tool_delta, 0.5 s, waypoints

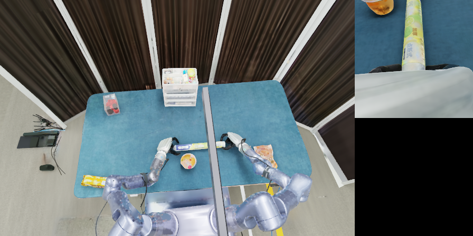R 255 1232 440, -77 63 -13, -7 12 99, 36, tips -3 93 116, -15 124 138, -22 84 85, -38 77 76, -54 79 68. L -11 1237 420, 79 61 2, -10 9 99, 65, tips -5 82 128, 7 134 143, 19 82 84, 32 76 70, 49 80 63. Camera 1256, -1 89 45, 100 1 0

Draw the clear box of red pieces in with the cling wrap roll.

R500500500500500500464t500500500i500500500 L500499501501500501457t499508489i502487498
